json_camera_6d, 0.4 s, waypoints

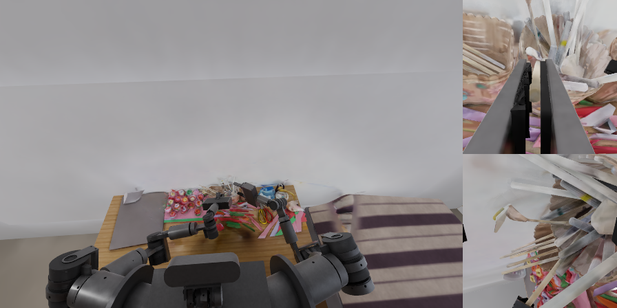R 41 241 1299, -71 -20 68, 29 79 54, 90. L -58 280 1257, 21 -17 96, 97 -12 -23, 5. Camera 1285, 0 -66 -75
{"right": {"position": [0.041, 0.241, 1.299], "rotation": [0.647, -0.577, 0.499, 0.289, 0.791, 0.539], "gripper": 0.090}, "left": {"position": [-0.058, 0.280, 1.257], "rotation": [-0.155, -0.979, -0.135, 0.965, -0.121, -0.231], "gripper": 0.005}}

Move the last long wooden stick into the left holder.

{"right": {"position": [0.041, 0.241, 1.299], "rotation": [0.647, -0.576, 0.499, 0.289, 0.791, 0.539], "gripper": 0.090}, "left": {"position": [-0.067, 0.278, 1.220], "rotation": [-0.148, -0.980, -0.133, 0.968, -0.116, -0.223], "gripper": 0.001}}
